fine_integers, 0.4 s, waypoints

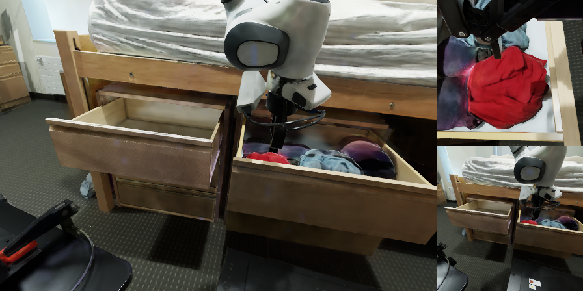R 597 -419 -391, 35 5 -94, -92 -20 -35, 88. Camera 36 -457 -126, 83 29 -48, 37 -93 7
59677,-41918,-39115,-22196,17990,-3506,8800

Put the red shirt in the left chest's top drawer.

58488,-41477,-40388,-22430,18025,-2849,8785
